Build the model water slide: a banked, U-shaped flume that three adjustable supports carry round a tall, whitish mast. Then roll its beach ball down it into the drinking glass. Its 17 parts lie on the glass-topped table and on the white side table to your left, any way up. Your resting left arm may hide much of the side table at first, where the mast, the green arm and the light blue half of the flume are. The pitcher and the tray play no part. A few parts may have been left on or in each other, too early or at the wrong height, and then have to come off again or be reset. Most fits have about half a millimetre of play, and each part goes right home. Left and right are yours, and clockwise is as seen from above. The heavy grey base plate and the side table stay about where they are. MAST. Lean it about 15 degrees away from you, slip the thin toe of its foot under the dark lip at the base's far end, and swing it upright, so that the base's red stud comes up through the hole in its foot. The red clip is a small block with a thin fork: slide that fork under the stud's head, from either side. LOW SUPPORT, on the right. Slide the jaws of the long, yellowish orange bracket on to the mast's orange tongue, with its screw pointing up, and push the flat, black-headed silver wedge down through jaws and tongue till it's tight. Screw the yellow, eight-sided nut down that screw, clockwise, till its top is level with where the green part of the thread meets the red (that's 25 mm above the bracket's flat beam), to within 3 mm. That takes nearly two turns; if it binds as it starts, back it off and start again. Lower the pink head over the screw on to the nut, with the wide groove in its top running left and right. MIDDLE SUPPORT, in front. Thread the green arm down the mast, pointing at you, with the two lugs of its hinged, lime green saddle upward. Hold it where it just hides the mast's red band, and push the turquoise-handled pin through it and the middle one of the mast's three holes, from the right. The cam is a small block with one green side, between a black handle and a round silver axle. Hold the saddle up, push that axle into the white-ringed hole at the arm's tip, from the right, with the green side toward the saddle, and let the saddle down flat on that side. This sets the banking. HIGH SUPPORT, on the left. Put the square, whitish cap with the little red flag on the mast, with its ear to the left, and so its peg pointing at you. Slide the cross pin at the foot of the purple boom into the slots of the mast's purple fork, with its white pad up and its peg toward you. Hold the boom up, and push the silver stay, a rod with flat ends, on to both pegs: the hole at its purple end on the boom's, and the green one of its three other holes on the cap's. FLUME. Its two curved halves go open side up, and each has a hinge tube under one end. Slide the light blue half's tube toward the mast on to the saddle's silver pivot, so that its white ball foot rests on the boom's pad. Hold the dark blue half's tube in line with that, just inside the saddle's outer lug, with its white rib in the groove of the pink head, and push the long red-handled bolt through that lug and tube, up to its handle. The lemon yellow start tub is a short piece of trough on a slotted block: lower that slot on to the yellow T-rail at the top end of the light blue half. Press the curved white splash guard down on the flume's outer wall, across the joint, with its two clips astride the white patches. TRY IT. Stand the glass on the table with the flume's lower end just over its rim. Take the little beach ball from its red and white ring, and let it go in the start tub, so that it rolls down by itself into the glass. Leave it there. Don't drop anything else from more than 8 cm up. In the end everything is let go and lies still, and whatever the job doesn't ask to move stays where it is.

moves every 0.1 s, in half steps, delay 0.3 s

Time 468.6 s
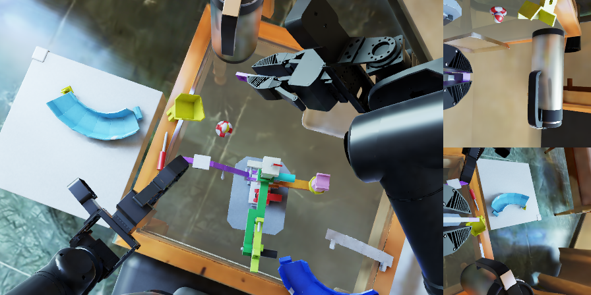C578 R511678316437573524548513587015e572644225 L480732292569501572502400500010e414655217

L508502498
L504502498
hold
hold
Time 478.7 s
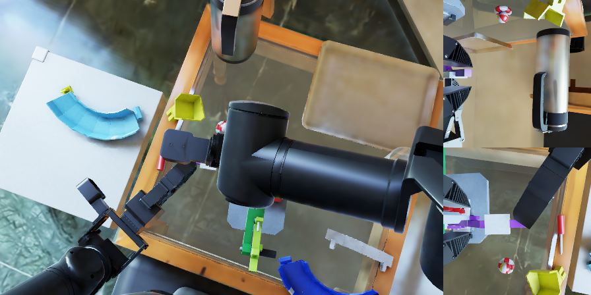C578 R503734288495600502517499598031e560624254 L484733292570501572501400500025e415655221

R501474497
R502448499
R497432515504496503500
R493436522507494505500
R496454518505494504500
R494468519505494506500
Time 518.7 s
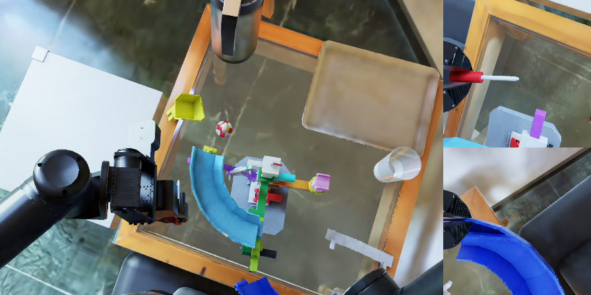C578 R558743216506599489442513581004e581609253 L477740264525595481597476506015e401651231

R473486530495484512498 L530462444492500484490
R483492520497490508498 L515476468495500489490
R490492525500486504498e513486495 L518476470495500489490
R482488523497480508498e517484494 L528468459491502487490e500498478
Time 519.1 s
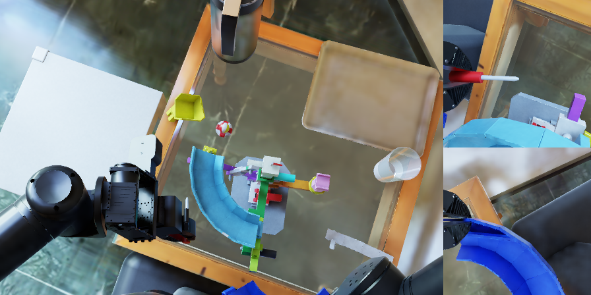C578 R553740219501599485432512573004e581605254 L482734255533592477594468509015e398650226

R477486530497482511498 L535462446489504483490
R486492516497490508498 L522476468495502489490
R488490515498486505498e514492493 L520476469494502488490
R487486518498478505498e516488492 L532466457491504482490
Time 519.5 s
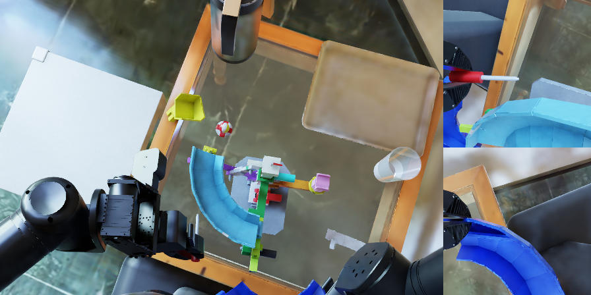C578 R550738224498599484423509563004e582601255 L487728247541587471591460510015e397649222

R484484517495478507498 L536460448491506482490
R487490505496488506498 L524474468495504489490
R491490505497484504498e515496490 L526474467494504488490
R492486511496478505498e517494489 L533466456491504482490
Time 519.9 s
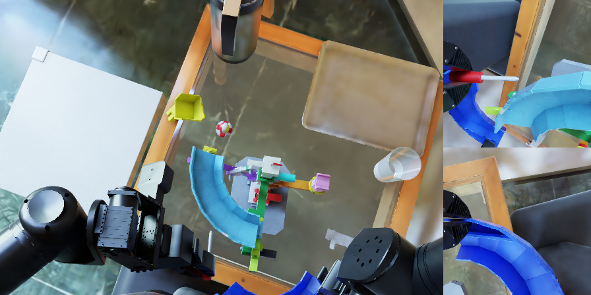C578 R548736230496598483416506553004e584598255 L492722239549580466587452511015e397648219

R492484511494478505497 L539460444488504481490
R495490503497486504497 L523476466493504490490
R500490509496478502497e507494496 L509490486
R506484520496466502497e504490500
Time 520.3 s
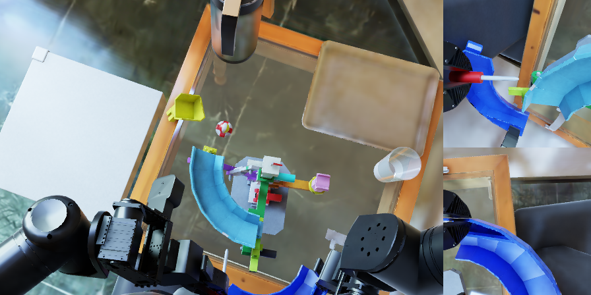C578 R547734234496598481409504542004e585596255 L498716232556573460582444512015e398648217

R512482537500464500495
R517482538500464496495
R523482540501462493495e489484510
R531484543501462493494e497488504
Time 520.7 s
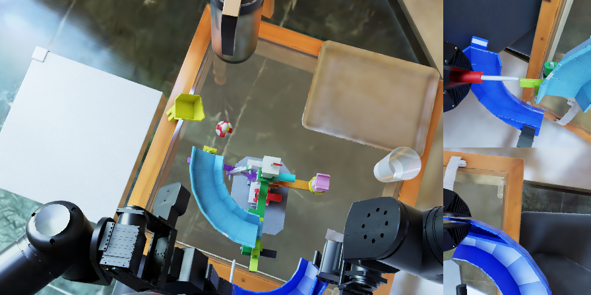C578 R548731239499598480403503524007e584593256 L500714229557570458580442512015e398648216

R530486550504468494494
R531486560504470491494
R524488546504478494495e504496498
R518490556508490498500e520502487
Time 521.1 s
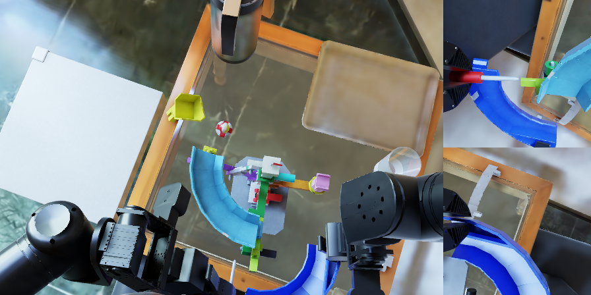C578 R553728249508598483400507497007e581589258 L500714228557570458580442512015e398648216

R514492562508498503500
R514492576510496502500
R513494552507496501498
R505494549506502504498e517506489
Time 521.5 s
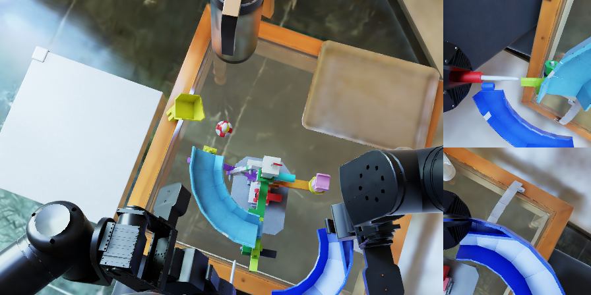C578 R557725259513598488402511484004e580587259 L500714228558570458580441512015e398648216

R505494563508506507498e520510487
R509494574511508508498
R507496548505506506498
R508496538505506504498
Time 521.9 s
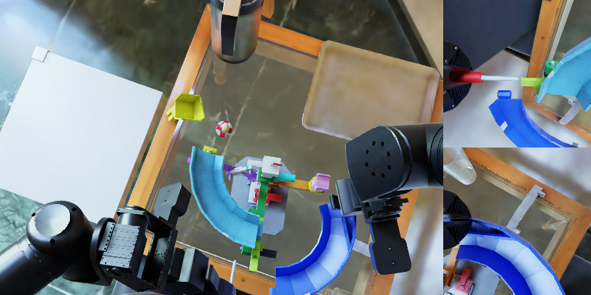C578 R558724271510599493402509483004e581586259 L500714228558570458580441512015e398648216

R506498538505506504498
R503498537505506504498e513512491
R503498528504504503498e515514490
R505498522504504503498
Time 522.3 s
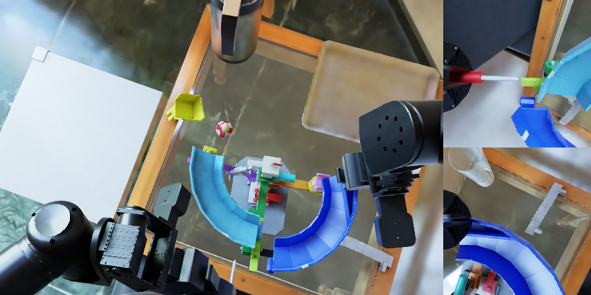C578 R559723281506600497401505488004e582587258 L500714228558570458580441512015e398648216

R506498520504504503498
R506500517
R507500514
R505500513501504502498
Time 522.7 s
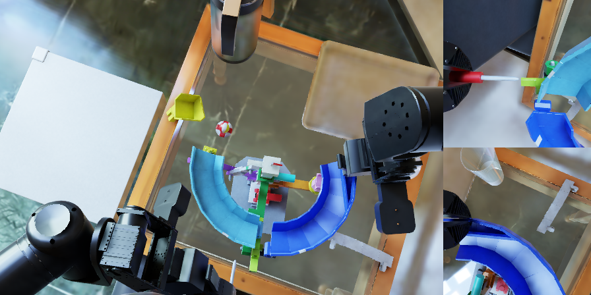C578 R559723287503600499401503490004e583588258 L500714228558570458580441512015e398648216

R499498516502502504498e510510493
R500500509e512510492
R506500504
R507500501
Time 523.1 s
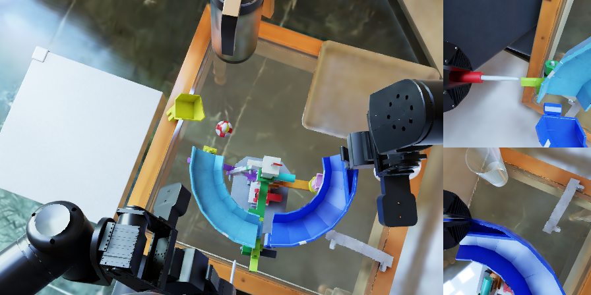C578 R560722290502600500400502491004e583589257 L500714228558570458580441512015e398648216

R507500501
R507500501
R506500499
R504500500
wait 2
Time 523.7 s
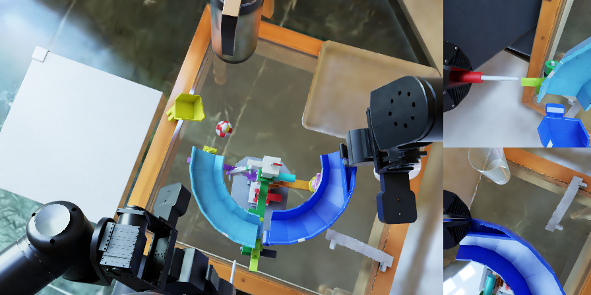C578 R559722291501600501400501491004e584590257 L500714228558570458580441512015e398648216

hold
R502510495
R500518491497502499498
R501520488
R497510495
R494510496
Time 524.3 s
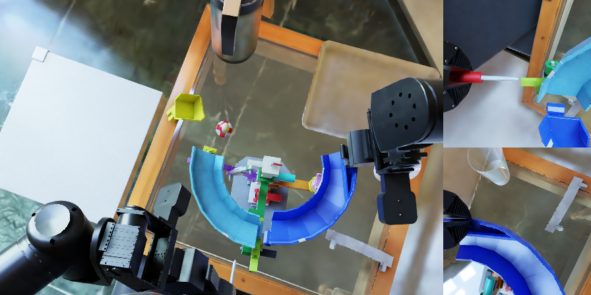C578 R560723290501600500400501492004e584591257 L500714228558570458580441512015e398648216

R494512496498498501498
R495514494496498500498
R496514493e498520496
R493512495e502520495
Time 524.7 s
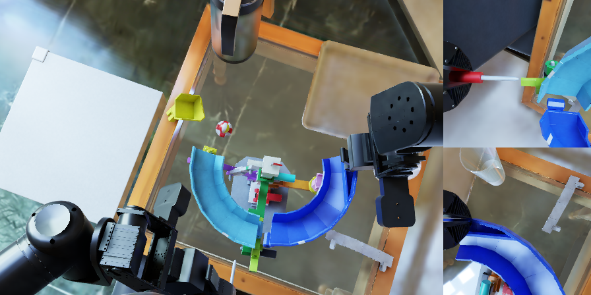C578 R561726289501600499400501493004e584593256 L500714228558570458580441512015e398648216

R495506496
hold
hold
hold
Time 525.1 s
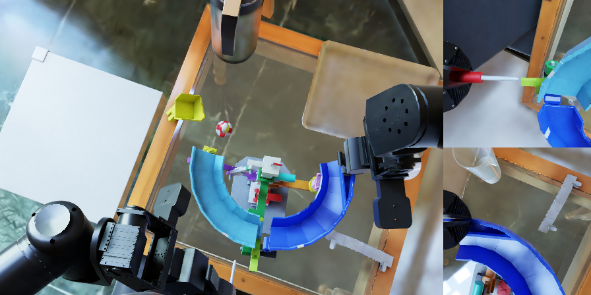C578 R560728288502600498400501492004e583596256 L500714228558570458580441512015e398648216

hold
R495500503
R490500503498500501498
R485502501
R480502501
R483502502
R486500503
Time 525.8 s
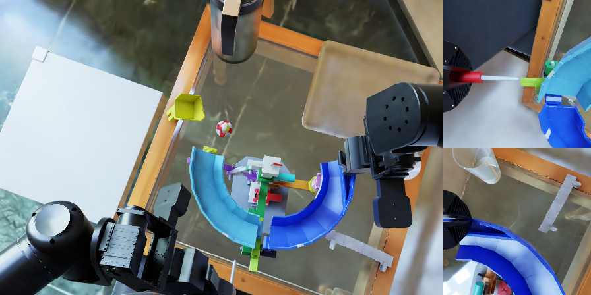C578 R560728288502600497400502493004e583596256 L500714228558570458580441512015e398648216

R483500502e503510496
R483500502e502512495
R487502502
R494502501
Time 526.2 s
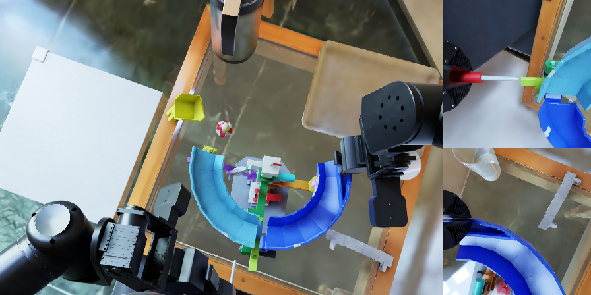C578 R558729288502600497400502492004e582597256 L500714228558570458580441512015e398648216

R494502501
R489500501
R489500501
R490500503
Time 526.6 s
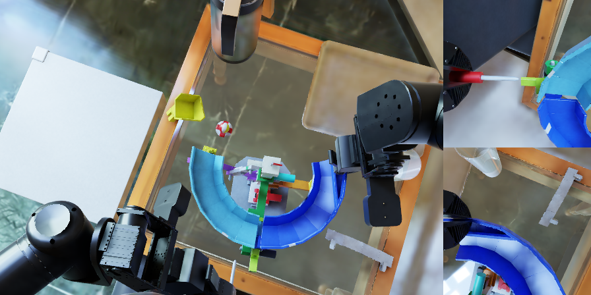C578 R556729288501600497400501493004e582598256 L500714228558570458580441512015e398648216

R490500503
R492500502
R492500502
R492500502
R494500501
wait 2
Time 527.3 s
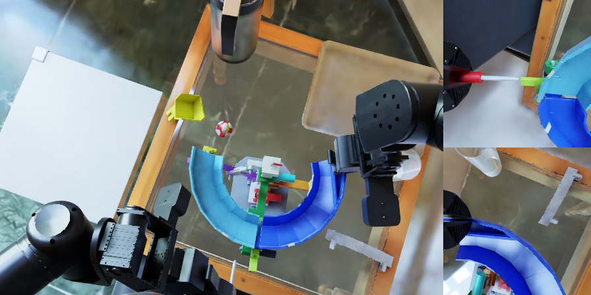C578 R556729288501600497400501493004e582598256 L500714228558570458580441512015e398648216

hold
L518508495502498499490
L534514492
L538512487501498502490
L530510493
L523508493
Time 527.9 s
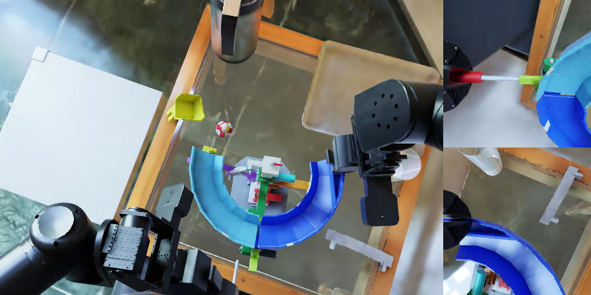C578 R555729288501600497400501492004e582598256 L504715227558570459580441512015e400649216

L513508498
L507510501
L503514505
L504516507
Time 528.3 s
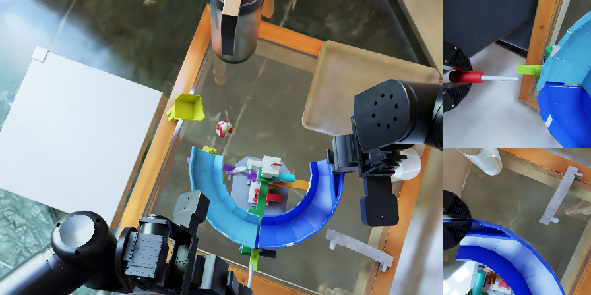C578 R555729288501600497400501492004e582598256 L509716226558571460580442512015e404651215

L504516507
L503514505501498502490
L500512504
L501506502e494500510
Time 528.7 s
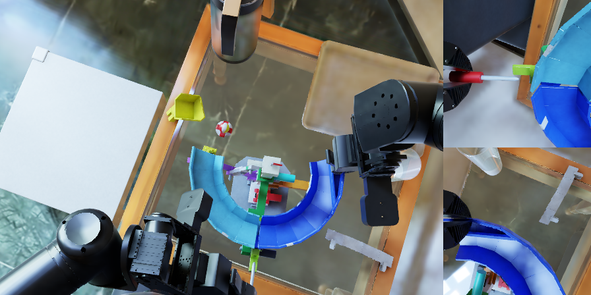C578 R555729288501600497400501492004e582598256 L510719227558571460580442512015e406652216

Le494500510
hold
hold
hold
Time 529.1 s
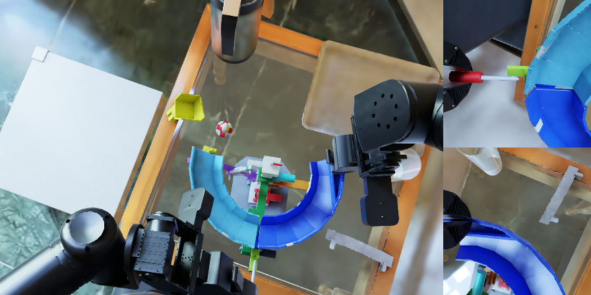C578 R555729288501600497400501492004e582598256 L510720228558572461581442513015e406652217

L500502504
L500504509
L500506509
L501504506
L501504506
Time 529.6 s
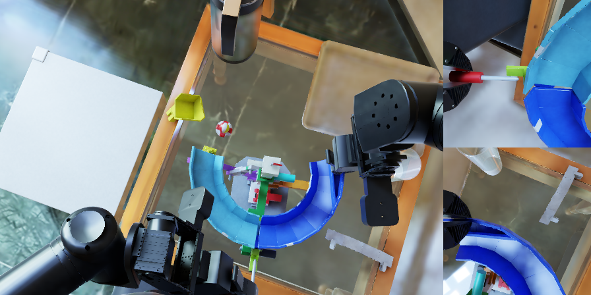C578 R555729288501600497400501492004e582598256 L510720229558572461581442513015e406652217

L501504506
L501504506
L503502505
L503502505
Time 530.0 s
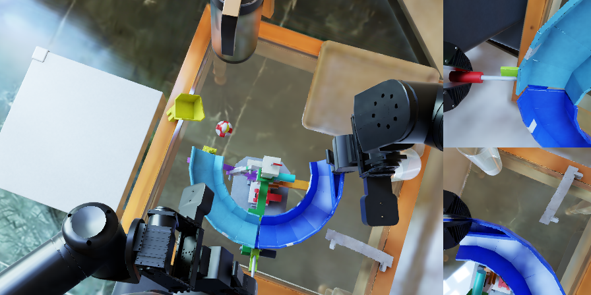C578 R555729288501600497400501492004e582598256 L510721230557572461581442513015e407652219

L501502506
L500502504
hold
hold
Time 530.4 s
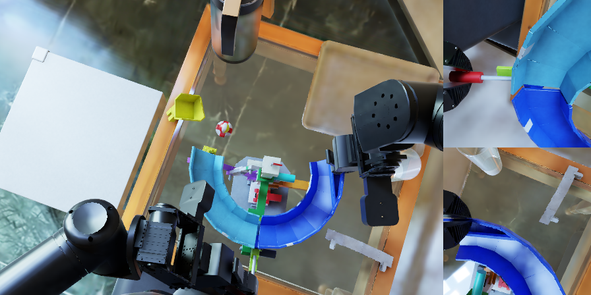C578 R555729288501600497400501492004e582598256 L510722231558572461581442513015e407653220

hold
L502502504
L502504508
L502504508
L502504508
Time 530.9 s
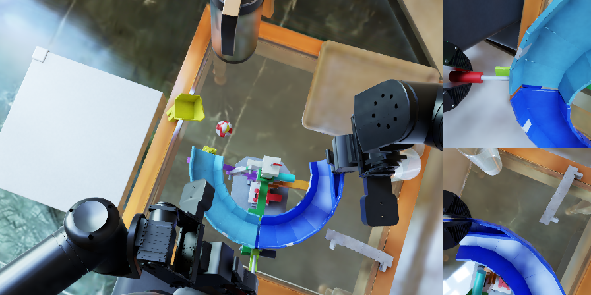C578 R555729288501600497400501492004e582598256 L510722232557572461581442513015e407653220

L502504508
L500504509
L501504511
L502506513
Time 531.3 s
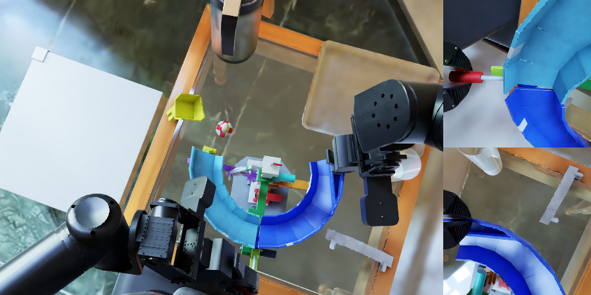C578 R555729288501600497400501492004e582598256 L511723233558572460581442513015e408653221

L501504506e498500514
Le495500512
hold
hold
